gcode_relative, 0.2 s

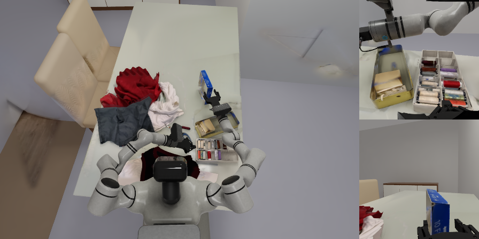R 630 -229 147, 96 26 -8, 27 -96 2, 57. L 310 -119 70, 4 -79 -62, -100 -6 0, 0. Camera -130 -32 1221, 47 -1 -88, -2 -100 0

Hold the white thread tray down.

T1 G91 G1 X-21.4 Y-4.1 Z2.6 A0.1 B0.0 C0.1 S60.0
T2 G91 G1 X0.7 Y-15.5 Z-10.4 A0.2 B0.1 C1.8 S0.0
